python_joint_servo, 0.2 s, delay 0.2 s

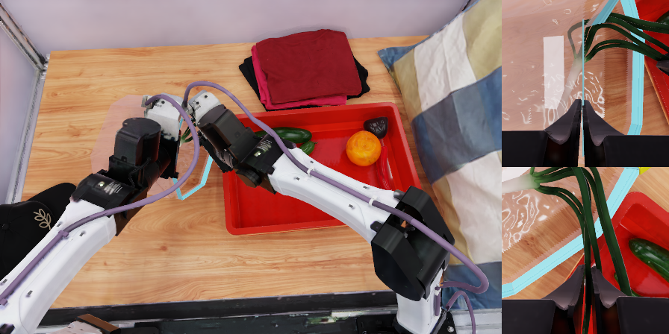R joints 47 116 93 -23 12 2, 384 59 120, 62 36 -70, 60 -79 12, 5. L joints -24 79 56 -14 -7 -2, 366 162 161, 77 -21 -61, -30 -95 -6, 1. Camera 11 17 866, 40 -2 -92, -5 -100 0
right.servo_j([0.825, 2.024, 1.629, -0.407, 0.211, 0.043])
right.gripper.move(0.005)
left.servo_j([-0.427, 1.386, 0.979, -0.249, -0.131, -0.028])
left.gripper.move(0.001)

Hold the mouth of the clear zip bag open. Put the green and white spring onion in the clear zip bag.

right.servo_j([0.795, 2.122, 1.786, -0.419, 0.108, -0.044])
right.gripper.move(0.000)
left.servo_j([-0.435, 1.383, 0.977, -0.248, -0.131, -0.032])
left.gripper.move(0.000)
